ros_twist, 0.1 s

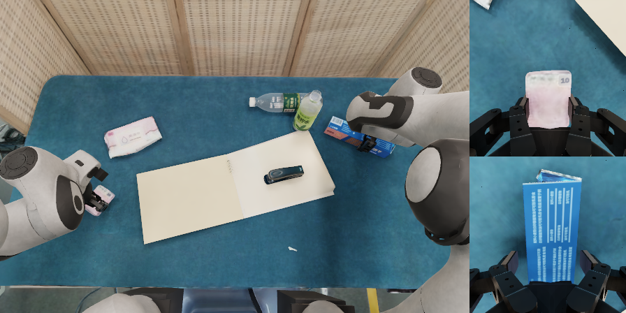R 559 -425 24, -1 -1 -100, -92 39 0, 78. L 319 397 58, 0 0 -100, -54 -84 0, 45. Camera 153 6 883, 36 -1 -93, 3 -100 2

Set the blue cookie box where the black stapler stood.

right_twist: {linear: {x: -0.001, y: -0.004, z: 0.003}, angular: {x: 0.00, y: 0.00, z: 0.00}}
right_gripper: {position: 0.079}
left_twist: {linear: {x: 0.000, y: 0.000, z: 0.000}, angular: {x: 0.00, y: 0.00, z: 0.00}}
left_gripper: {position: 0.005}
